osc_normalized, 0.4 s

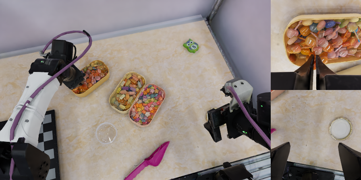R 203 -292 199, 62 11 -78, 18 -98 0, 86. L 502 145 74, 39 3 -92, 48 -86 18, 3. Camera 152 0 740, 36 -10 -93, -24 -97 1

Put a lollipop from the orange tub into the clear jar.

[0.000, 0.000, 0.000, 0.000, 0.000, 0.000, -1.00, 0.023, -0.008, 0.226, -0.003, -0.016, 0.009, 1.00]
